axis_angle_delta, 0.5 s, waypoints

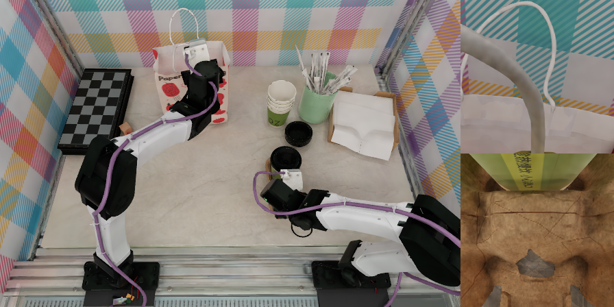R 200 -151 42, 53 1 -85, 3 -100 1, 13. L 519 95 303, 98 18 -8, 19 -98 11, 3. Camera -171 2 949, 51 1 -86, 0 -100 -1

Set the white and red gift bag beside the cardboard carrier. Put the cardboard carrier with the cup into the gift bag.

right position: 0.6 0.1 -1.1; rotation: 0.05 0.69 0.72 0.9; gripper: 1.3
left position: 0.0 0.1 -0.2; rotation: 0.97 0.24 0.08 0.7; gripper: 0.0
